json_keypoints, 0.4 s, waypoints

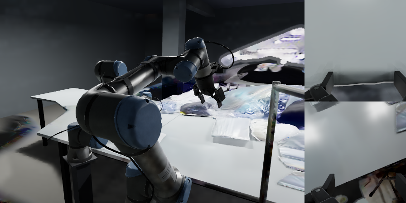R 373 -374 414, 48 0 -88, -3 -100 -1, 88. L 602 376 0, -1 0 -100, 40 -92 0, 88. Camera -476 -927 674, 64 73 -24, 75 -66 0
{"right": {"points": [315.8, -373.4, 519.2, 374.2, -320.2, 414.1, 371.6, -427.7, 413.2]}, "left": {"points": [603.1, 376.0, 120.3, 624.0, 326.7, 0.2, 580.7, 425.1, 0.4]}}

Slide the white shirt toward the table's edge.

{"left": {"points": [548.0, 352.0, 122.0, 564.8, 300.6, 2.1, 531.3, 402.9, 1.9]}}
